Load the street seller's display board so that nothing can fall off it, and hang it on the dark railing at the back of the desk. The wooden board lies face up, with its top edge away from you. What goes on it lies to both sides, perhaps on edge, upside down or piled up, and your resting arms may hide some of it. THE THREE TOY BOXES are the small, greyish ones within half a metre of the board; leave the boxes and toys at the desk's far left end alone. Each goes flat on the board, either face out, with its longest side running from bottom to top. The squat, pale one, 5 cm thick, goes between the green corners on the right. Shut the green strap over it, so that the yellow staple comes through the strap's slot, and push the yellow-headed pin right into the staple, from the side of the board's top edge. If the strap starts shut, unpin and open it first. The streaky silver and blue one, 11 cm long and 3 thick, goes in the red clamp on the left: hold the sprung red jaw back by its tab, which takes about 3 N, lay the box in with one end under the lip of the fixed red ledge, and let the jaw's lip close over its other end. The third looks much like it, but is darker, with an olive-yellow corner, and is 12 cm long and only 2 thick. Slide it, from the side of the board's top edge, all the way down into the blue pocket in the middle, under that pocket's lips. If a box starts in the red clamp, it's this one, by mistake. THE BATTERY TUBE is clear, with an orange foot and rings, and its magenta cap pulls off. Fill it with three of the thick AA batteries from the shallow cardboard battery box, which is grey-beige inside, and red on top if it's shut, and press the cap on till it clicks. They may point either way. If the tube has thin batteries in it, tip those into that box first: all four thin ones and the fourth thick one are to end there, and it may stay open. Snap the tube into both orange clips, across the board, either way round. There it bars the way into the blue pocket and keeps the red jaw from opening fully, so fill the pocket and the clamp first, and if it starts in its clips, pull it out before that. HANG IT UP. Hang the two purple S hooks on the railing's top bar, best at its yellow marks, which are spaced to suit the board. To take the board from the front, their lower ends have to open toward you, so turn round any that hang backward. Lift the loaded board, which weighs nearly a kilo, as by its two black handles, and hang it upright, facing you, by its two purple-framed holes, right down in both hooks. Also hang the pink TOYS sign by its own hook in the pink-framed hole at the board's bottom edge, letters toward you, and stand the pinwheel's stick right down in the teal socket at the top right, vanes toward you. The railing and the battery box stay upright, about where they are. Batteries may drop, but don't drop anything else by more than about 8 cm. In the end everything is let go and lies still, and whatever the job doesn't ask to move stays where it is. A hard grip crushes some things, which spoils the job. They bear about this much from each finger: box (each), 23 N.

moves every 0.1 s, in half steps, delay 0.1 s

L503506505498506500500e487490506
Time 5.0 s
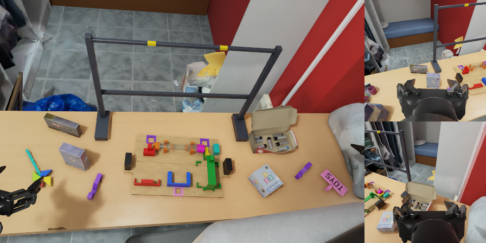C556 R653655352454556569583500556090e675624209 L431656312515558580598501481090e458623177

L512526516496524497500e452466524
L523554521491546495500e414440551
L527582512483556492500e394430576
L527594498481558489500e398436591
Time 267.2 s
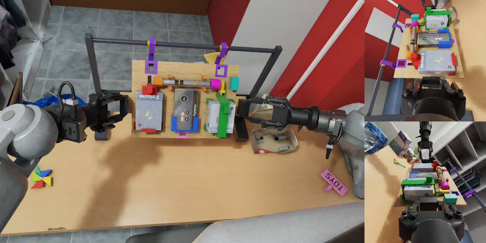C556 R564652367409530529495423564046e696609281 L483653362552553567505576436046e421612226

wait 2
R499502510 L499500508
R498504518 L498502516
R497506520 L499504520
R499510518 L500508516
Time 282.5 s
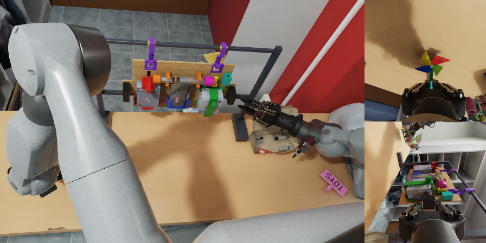C556 R570669387408501539500400503031e686605310 L411714347465580548425507434007e467570318

L555492542518482484493e493484489
L565488543521478481493e494482485
L572482548523476479493e494480485
L580478552523474477493e492478483
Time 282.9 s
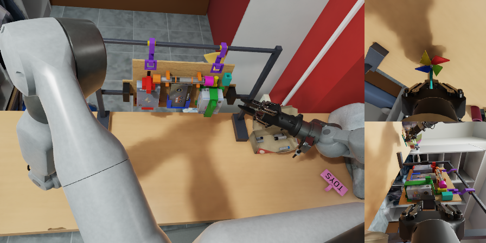C556 R570669387408501539500400503031e686605310 L423711356467577554438526426007e466566315

L588474553524474473493e491476481
L594468551526474471493e491476479
L596464548525470469493e491476479
L603460543521470467493e491474477
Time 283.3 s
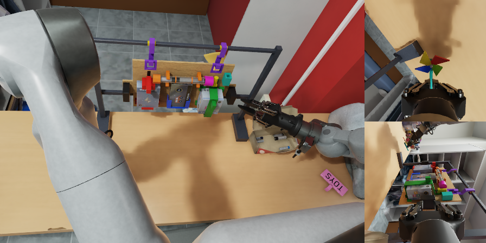C556 R570669387408501539500400503031e686605310 L440705366469573561463550421007e464561311

L607452541521472467493e491472475
L608448533519472466493e492474473
L612448526515474466493e492474473
L612444520513476465493e492474473
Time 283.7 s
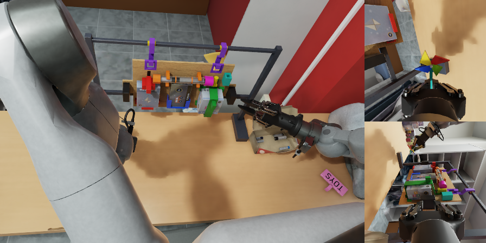C556 R570669387408501539500400503031e686605310 L459696372473572564491564424007e463557307

L612442510511476465493e492474471
L613440502509478465493e492476471
L612440493507480467493e492478471
L609442485504484468493e492480471
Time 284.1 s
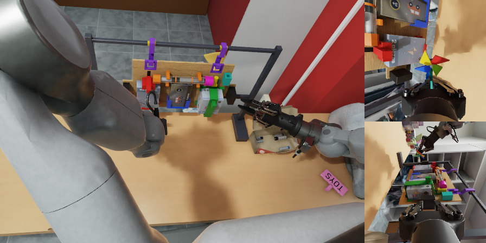C556 R570669387408501539500400503031e686605310 L481685373479574564522568430007e462551301

L606444478500486470493e492480471
L599444471500488474493e494482471
L593444469499490476493e494482473
L586452462497492477493e494484473
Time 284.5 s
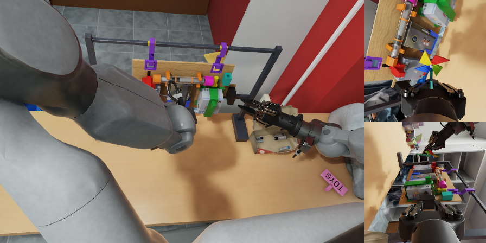C556 R570669387408501539500400503031e686605310 L504673366488578562546559434007e460547295

L578454460497494479493e493486475
L570460459497496481493e493488475
L560464462496498485493e495490479
L552468463496498487493e495490481
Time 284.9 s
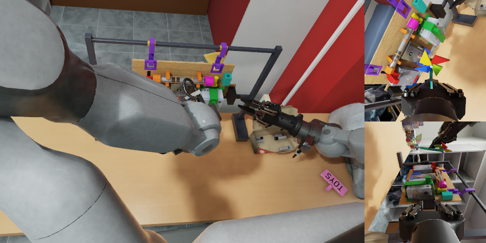C556 R570669387408501539500400503031e686605310 L518665358496581558556550434007e459544290

L541472467495498489493e496492483
L532478472497500494493e496494487
L523486479499500496493e497496492
L514492488e497498495
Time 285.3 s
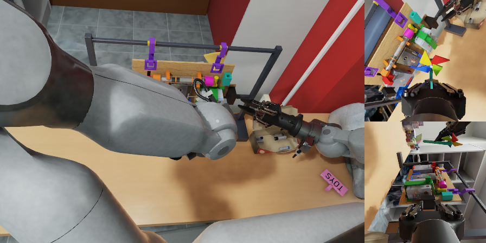C556 R570669387408501539500400503031e686605310 L524661352500583556559545434007e459543288

L506496497e497500495
L504498501
L502498500
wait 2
L511492512503498496493e497504504
L534476543512494488493e501510518
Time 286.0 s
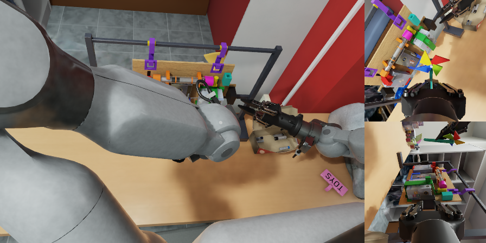C556 R570669387408501539500400503031e686605310 L526660352500582557560545434007e460544289

L567452582523488477493e511520540
L590430607531482468493e520530559
L599414619534472458493e525540570
L593408616533464454493e530548577
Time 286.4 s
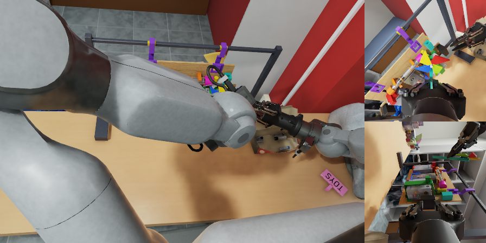C556 R570669387408501539500400503031e686605310 L539648369507570572575543450007e462548297

L581414602525456451493e533556579
L559428581515452450493e532560573
L540448558509452453493e530560563
L523470538500456460493e527556552
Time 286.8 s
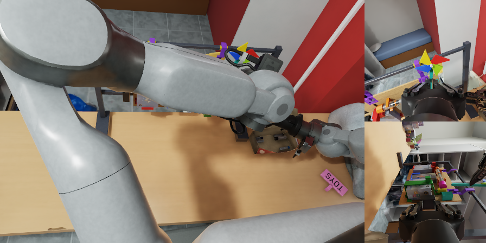C556 R570669387408501539500400503031e686605310 L554631390500554584598515491007e469559312

L516490518494464469493e521546539
L509496511497478479493e513528524
L506500503497492492493e505512509
hold
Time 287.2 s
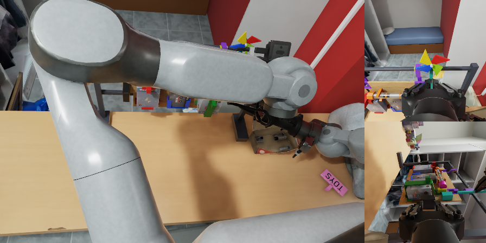C556 R570669387408501539500400503031e686605310 L555629392494557582600500508007e472566318

hold
hold
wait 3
L501506506
L502512512
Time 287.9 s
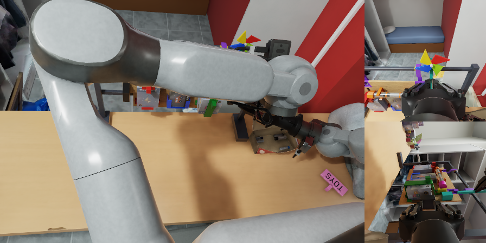C556 R570669387408501539500400503031e686605310 L555629392494557582600499508007e472567319

L502516514
L500516514e506486497
L499510510e505484493
L495498505
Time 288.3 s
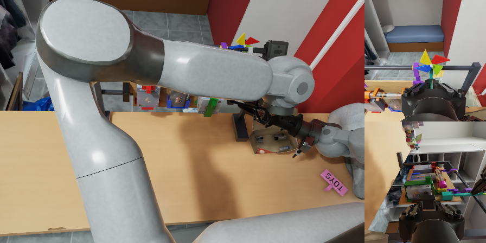C556 R570669387408501539500400503031e686605310 L556632395494557582600500508007e473567319

L498506502
L498514502
L500512500
L502512498
